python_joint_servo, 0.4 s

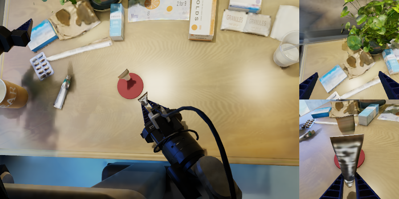R joints 24 -34 32 -106 49 -9 -26, 243 -89 67, 71 59 -38, 59 -80 -15, 20. L joints -8 9 8 -138 14 84 93, 436 229 264, 80 -10 -59, -13 -99 -1, 103. Camera 154 -207 846, 13 13 -98, 1 -99 -13
right.servo_j([0.412, -0.590, 0.561, -1.854, 0.852, -0.160, -0.448])
right.gripper.move(0.020)
left.servo_j([-0.132, 0.153, 0.138, -2.406, 0.240, 1.467, 1.616])
left.gripper.move(0.103)

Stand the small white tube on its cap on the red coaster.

right.servo_j([0.437, -0.517, 0.522, -1.806, 0.816, -0.240, -0.702])
right.gripper.move(0.015)
